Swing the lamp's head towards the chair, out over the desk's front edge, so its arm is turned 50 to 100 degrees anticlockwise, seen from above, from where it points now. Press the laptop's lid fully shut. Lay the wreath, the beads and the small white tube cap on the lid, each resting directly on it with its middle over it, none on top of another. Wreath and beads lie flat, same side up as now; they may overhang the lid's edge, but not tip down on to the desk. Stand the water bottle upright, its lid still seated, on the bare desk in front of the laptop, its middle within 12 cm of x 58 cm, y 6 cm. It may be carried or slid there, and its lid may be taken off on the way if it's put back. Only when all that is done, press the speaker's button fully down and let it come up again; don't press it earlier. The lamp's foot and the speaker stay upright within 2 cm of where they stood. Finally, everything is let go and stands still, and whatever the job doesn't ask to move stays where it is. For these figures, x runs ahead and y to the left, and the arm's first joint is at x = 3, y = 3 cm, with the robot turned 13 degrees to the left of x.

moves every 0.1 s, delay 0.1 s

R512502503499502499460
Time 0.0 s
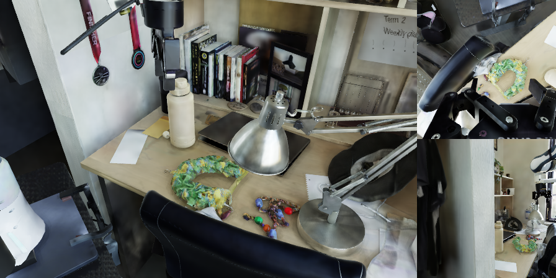C536 R476572398494599490467508594087e369500363

R524505506497503498460
R539507509496505497460
R549508511494507497460
R555508512493508497460
R545505510494507498460
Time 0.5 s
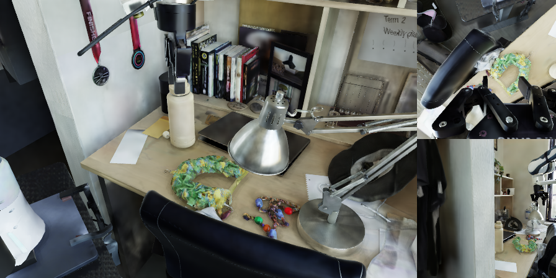C536 R484575400496599487471511595052e375499367

R546505510494507497460
R548504509494507497462
R553504510494507496471
R545503508495506497480
R547504509495507496490
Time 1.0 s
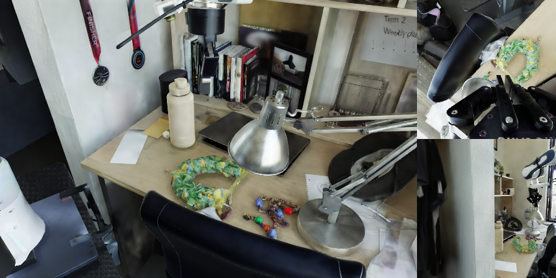C536 R499578404497598482478517596006e389500374

R549505509494507496500
R553505511494508496500
R545504509495506497500
R546505509495506497500
R548505508494507497500
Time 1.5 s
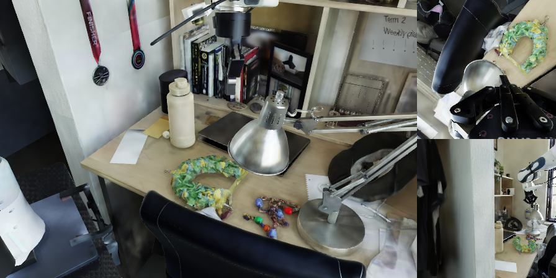C536 R513581408500597477485523596000e402504381

R552505507493508497500
R542504506494507498500
R543506502495506499500
R545507498495506499500
R535503495496505499500
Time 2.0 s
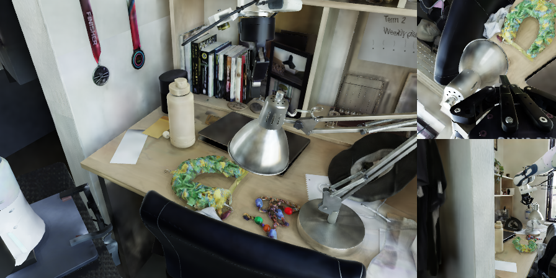C536 R528584411502596473492528596000e415510387

R528504484497504500500
R521505475497503500500
R512504464
R505503459498499501500
R499501457499493500500
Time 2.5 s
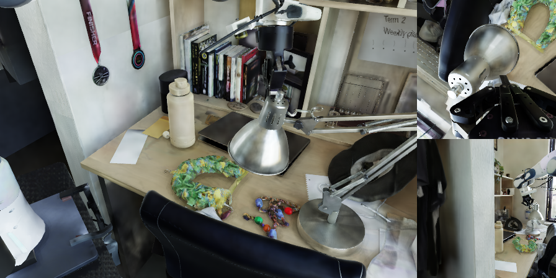C536 R537587405501595470497530595000e421514388

R493501456500488500500
R488500453500484500500
R484499449500482500500
R484498461500485500500
R486498460500484499500
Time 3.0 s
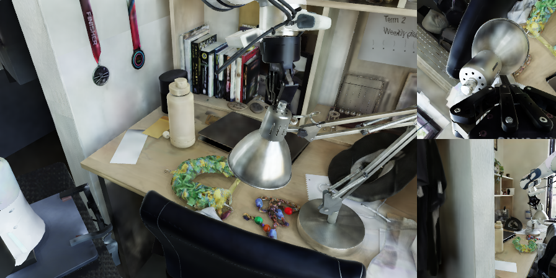C536 R538588389505595470484531594000e418511383

R489498458500483499500
R491498462500484499500
R494498457500484499500
R498498455500482499500
R499498461500484499500
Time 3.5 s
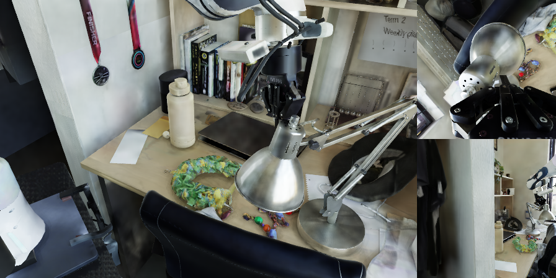C536 R537588376510595471467530590000e413507378

R503499460500484499500
R507499460500483499500
R507499466500485500500
R510499468501485500500
R513499472502486500500
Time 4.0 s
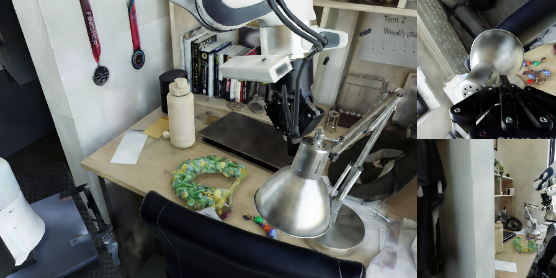C536 R540587360515595472451532581000e412507375

R516500475502487499500
R516501478502489499500
R517501482501490499500
R517500486501491499500
R517499488501492499500
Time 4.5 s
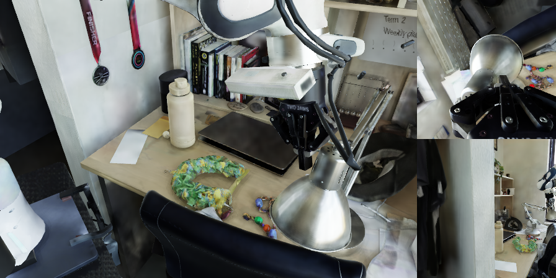C536 R544588352518595475441531574000e413507373

R516499490501493499500
R516498490501494499500
R516498490501494499500
R515498490501495499500
R514499492501495499500
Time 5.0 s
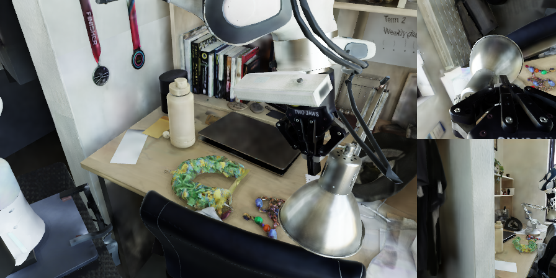C536 R546588349520595476436531570000e415508372

R512499494501497499500
R511499496501497499500
R509499497
R508498498
R508498498
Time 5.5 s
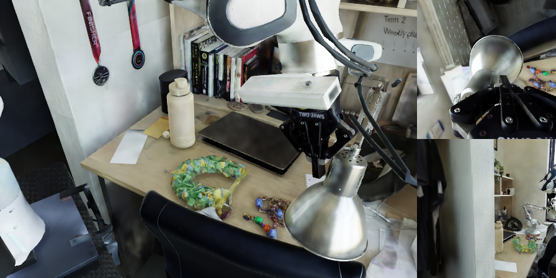C536 R548588348520595477434531568000e416509372

R508498498
R507499498
R505500498
R503500499
hold
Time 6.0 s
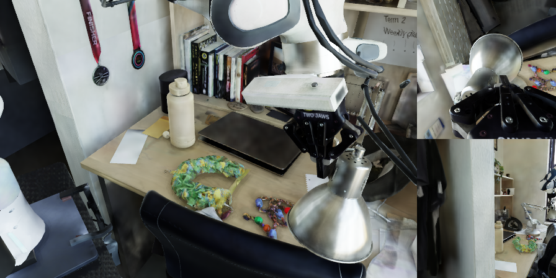C536 R550587347521595478433531568000e417509371

hold
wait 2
R490500510
R481501520501500500500
R475504533502500501500
R468508543
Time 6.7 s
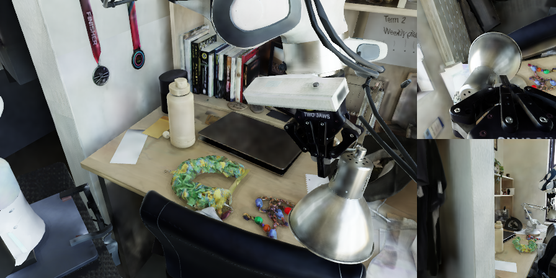C536 R550588349521595478432530567000e417509372

R465509548503501501500
R468507538
R471510536502502500500
R475514536502502501500
R476518541502502501500
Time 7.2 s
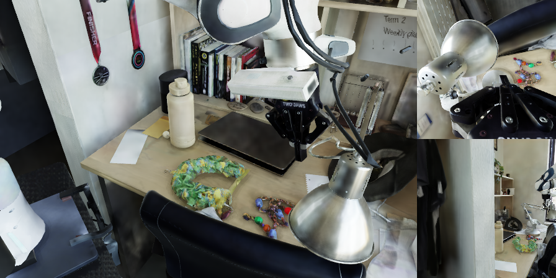C536 R544591363520596482431527567000e413507374

R480516534
R482517536502502500500
R484519537502502501500
R486522540503502501500
R488518534502502501500
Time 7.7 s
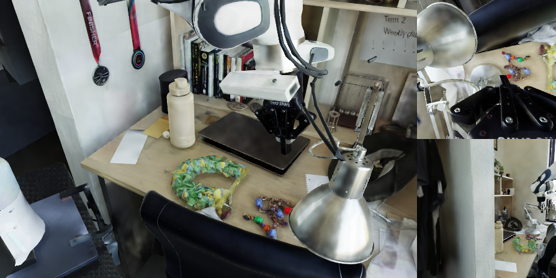C536 R540598377518597485430524567000e412507376

R491521535502502501500
R492523536503502501500
R493526541503502501500
R493522533502502501500
R494523535502503501500
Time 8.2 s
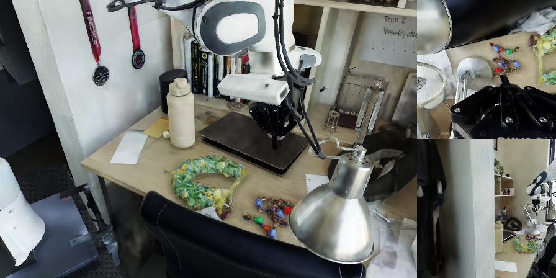C536 R539605390516598488429520567000e415508379

R494523537502503501500
R495525541503502501500
R495520534502502501500
R496521535502502501500
R498521536502502502500
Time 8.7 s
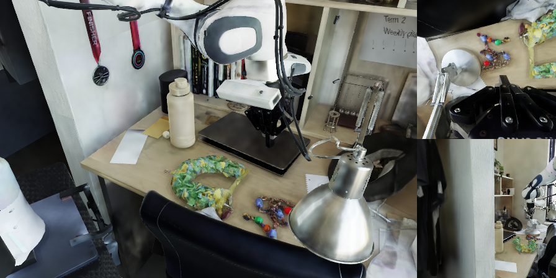C536 R538613403515599492428517567000e418511382

R499523541503502502500
R500519534502503501500
R500520536502503501500
R500521538502502501500
R500523542502502502500
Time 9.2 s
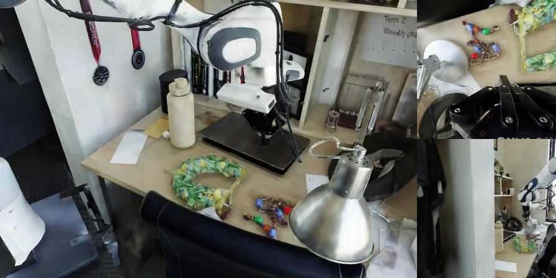C536 R538621415513599495427513567000e422514386

R500519535
R500520536502502501500
R500521538502502501500
R500523542502502501500
R499519535501503501500
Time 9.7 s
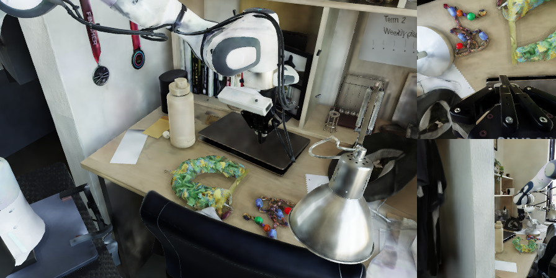C536 R538629428511599498426509567000e427519390

R500521536502502502500
R500522538502502502500
R501524542502502502500
R501520535502502501500
R500522536502502501500
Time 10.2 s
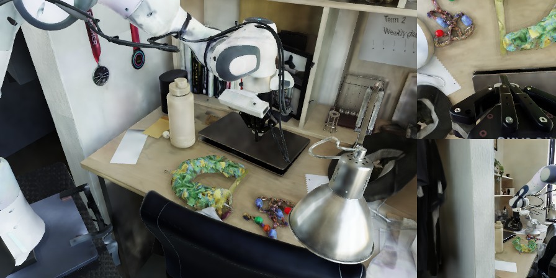C536 R538637441509600501426506567000e432525395

R500524537502502501500
R500527540502503502500
R500522534501503501500
R500528530501502501500
R500534526502502502500
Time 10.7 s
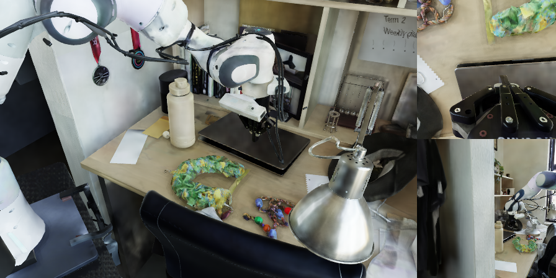C536 R538645453507600504425503566000e437532399

R500536523502502502500
R500538516502502501500
R500535511
R499526508
R499520506
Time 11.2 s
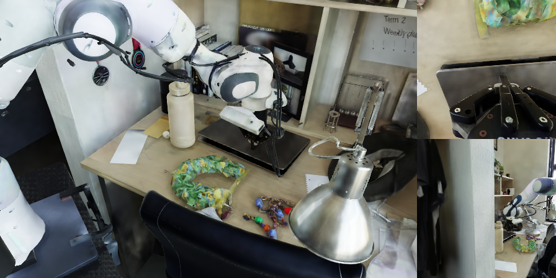C536 R538659458506600507425500566000e441540402

R498516506
R498512506
R497512505
R497512505
R496511505
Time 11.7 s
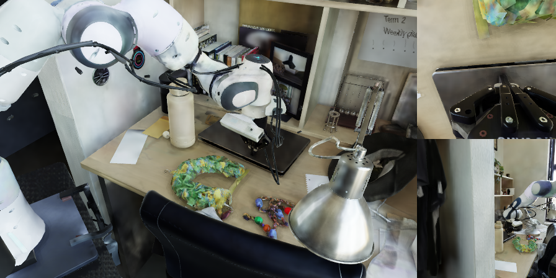C536 R538664459506600507425500567000e443543403

R496511505
R496511505
R496512505
R496512504
R495512504
R495512504
R495512504
R495512504
R495512504
R495512504
R495512504
R493499503499502501500
R491487502499503501500
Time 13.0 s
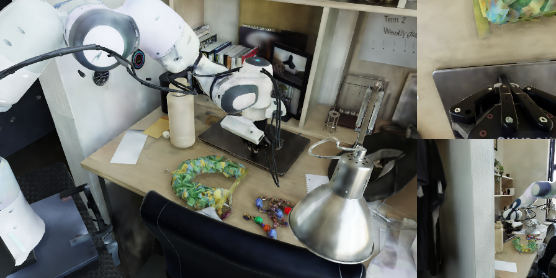C536 R539666459507600507425500567000e443544403

R475474495499505501500
R457462488499507502500
R443462481499508502540
R434467477498508502540
R430474475498509502540
R442482479498507501540
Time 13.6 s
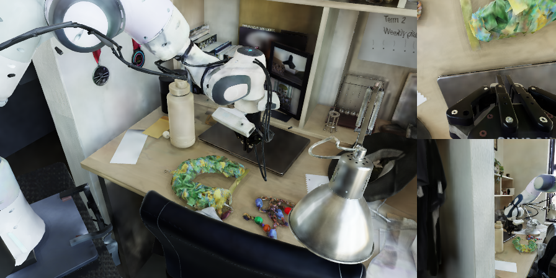C536 R531657456506600507429499571015e437534401

R442486478498507501540
R442488477498508501540
R438489475498509501540
R448489479498507500540
R447488478499507500532
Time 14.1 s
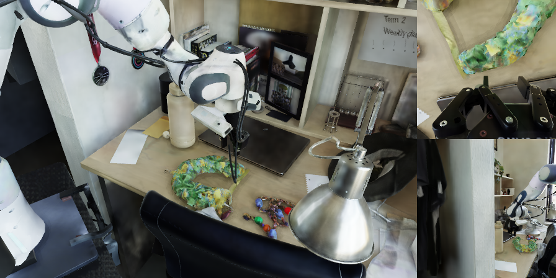C536 R516655450506600506435499576059e429523397

R445487477499507500524
R440487474499508500515
R449488479498507500506
R450489480498507500500
R453490482499507500500
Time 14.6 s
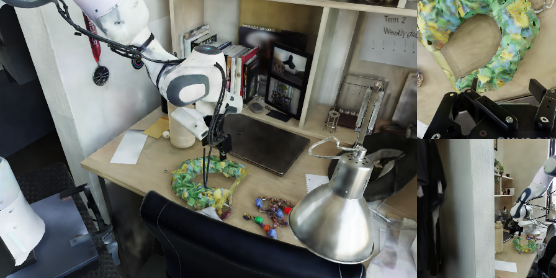C536 R503653444506600506439499580087e421515394

R455491482499506500500
R458492482499506500500
R463491485499505500500
R467493487499505500500
R471495490499504500500
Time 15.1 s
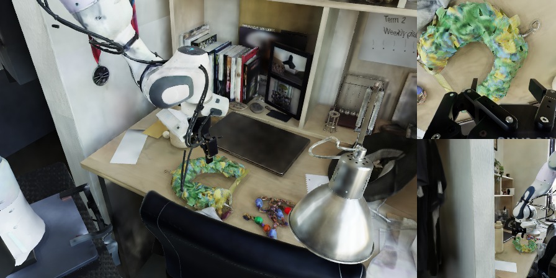C536 R493653439505600505443499582087e415511392

R473497491499504500500
R475499492499504500500
R476499492499504500500
R477499492499504500500
R479497492499503499500
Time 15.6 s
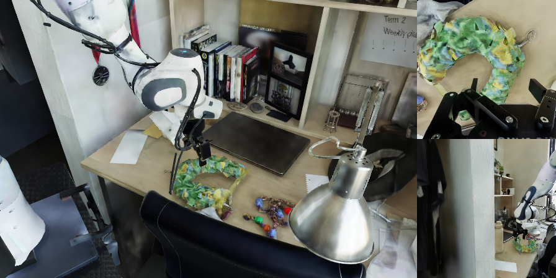C536 R489654437505600505445499584087e413510391

R481495493
R483494494
R485493495
R485494496
R486494496
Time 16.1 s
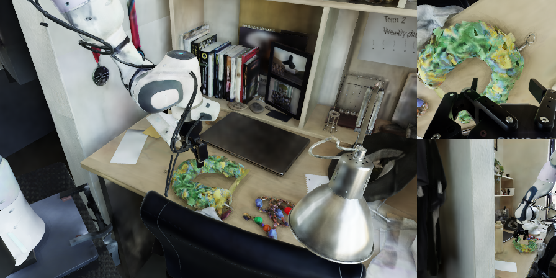C536 R488654437506600505446499584087e412509391

R487494496
R491495496
R496497497
R500499498
R502501499
